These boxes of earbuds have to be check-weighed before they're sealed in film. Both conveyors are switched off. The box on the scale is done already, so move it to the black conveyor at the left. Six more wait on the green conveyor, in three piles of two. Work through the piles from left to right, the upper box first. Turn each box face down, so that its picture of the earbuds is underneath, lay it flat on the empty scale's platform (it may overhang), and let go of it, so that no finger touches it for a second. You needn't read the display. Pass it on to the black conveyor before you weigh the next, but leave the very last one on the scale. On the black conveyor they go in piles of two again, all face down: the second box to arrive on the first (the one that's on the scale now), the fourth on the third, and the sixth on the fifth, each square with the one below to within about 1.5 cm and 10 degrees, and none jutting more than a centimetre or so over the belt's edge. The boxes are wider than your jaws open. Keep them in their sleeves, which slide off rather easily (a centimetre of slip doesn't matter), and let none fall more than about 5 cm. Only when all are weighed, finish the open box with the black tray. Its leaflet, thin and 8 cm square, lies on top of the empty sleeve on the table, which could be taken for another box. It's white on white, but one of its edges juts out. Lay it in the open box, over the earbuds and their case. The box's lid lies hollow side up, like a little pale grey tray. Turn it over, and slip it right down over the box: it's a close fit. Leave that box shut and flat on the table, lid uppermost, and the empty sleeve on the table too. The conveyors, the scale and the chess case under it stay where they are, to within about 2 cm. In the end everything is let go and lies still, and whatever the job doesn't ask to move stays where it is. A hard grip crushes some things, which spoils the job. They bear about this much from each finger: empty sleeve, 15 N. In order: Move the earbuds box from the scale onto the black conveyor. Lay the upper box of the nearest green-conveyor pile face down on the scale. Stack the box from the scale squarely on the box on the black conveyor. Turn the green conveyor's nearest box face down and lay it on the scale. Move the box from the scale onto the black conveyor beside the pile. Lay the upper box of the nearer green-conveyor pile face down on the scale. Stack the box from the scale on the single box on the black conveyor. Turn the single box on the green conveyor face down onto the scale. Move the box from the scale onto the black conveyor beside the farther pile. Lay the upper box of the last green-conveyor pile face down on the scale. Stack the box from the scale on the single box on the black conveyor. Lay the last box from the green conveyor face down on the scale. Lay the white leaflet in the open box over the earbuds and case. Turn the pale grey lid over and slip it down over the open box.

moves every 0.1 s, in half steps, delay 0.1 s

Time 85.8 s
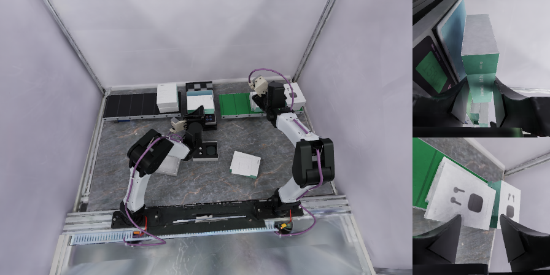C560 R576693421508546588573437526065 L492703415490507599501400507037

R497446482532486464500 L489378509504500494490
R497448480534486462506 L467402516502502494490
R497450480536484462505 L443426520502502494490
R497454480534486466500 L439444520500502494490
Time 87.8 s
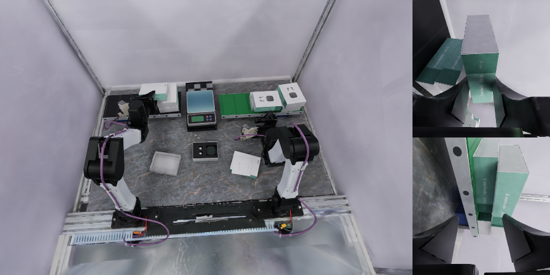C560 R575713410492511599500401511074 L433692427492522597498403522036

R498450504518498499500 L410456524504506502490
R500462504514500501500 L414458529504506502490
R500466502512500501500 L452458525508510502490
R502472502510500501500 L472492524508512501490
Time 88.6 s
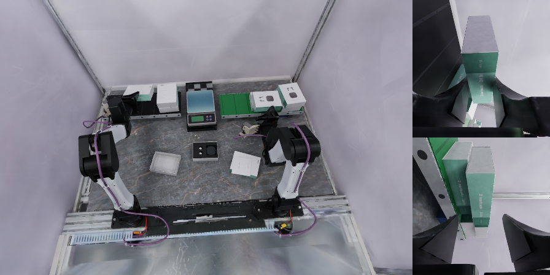C560 R575707411491502600499400502074 L414699431493530595497405530036

R500506502 L501502510520504503490
R500506502 L503508508516504503490
R500506502 L503508508514504503490
R500504502 L503502508514504503490
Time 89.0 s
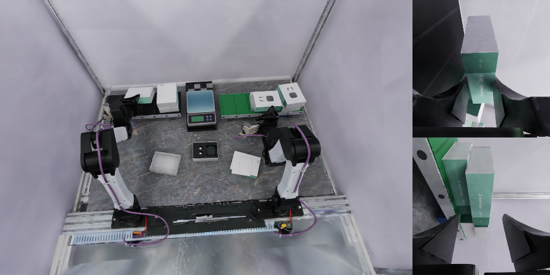C560 R575707411491502600499400502074 L414703431493528596497404528036

R500506502 L503494508516504503490
R500504502 L504492506516504501490
R500504502 L504494506514502501490
R500504502 L504496506514502501490
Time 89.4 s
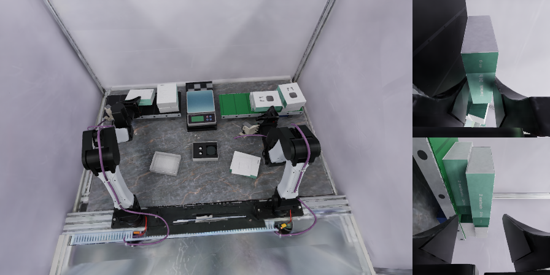C560 R575707411491502600499400502074 L415706431494528596497404527036

L504494506514502501490
L504488506512502501490
L504484506512502501490
L501478508512502501490
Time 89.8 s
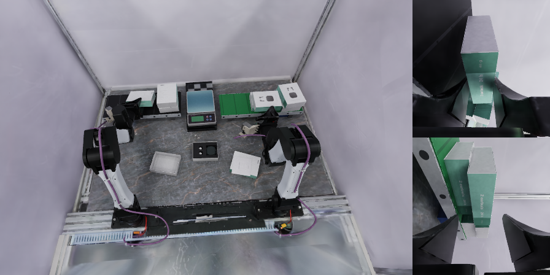C560 R575707411491503600499400503074 L415709431494527596498404527036

L501478508512502501490
L501478508512502501490
L503478508512502501490
L504480506512502501490
L502484506508502501490
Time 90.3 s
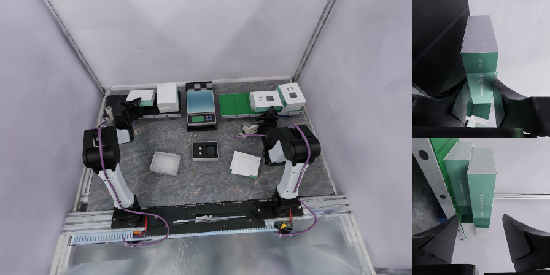C560 R575707411491503600499400503074 L415707431494524597498403524036

L502488504506502500490
L500494502
hold
hold
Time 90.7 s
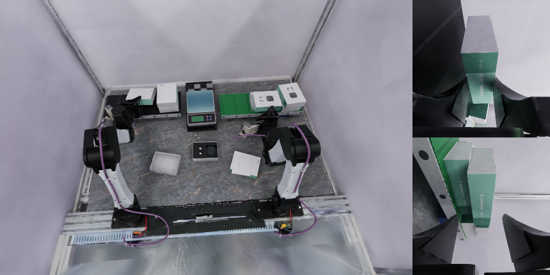C560 R575707411491503600499400503074 L415706432495522598498402521036

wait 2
R499500512 L502508498
R498500524 L506516496502496500490
R498500534 L508522495504494502490
R500510536 L508528493504492502490
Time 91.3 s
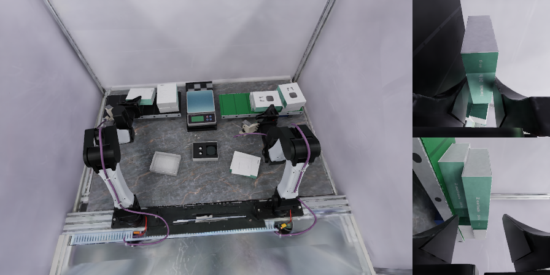C560 R575705413491500600500400500074 L415706432495521598499402521036

R501518522494500500500 L506524492502494502490
R501522520492500499500 L506512494
R499520518492500499500 L502500496
R499516520494500500500 L502498496
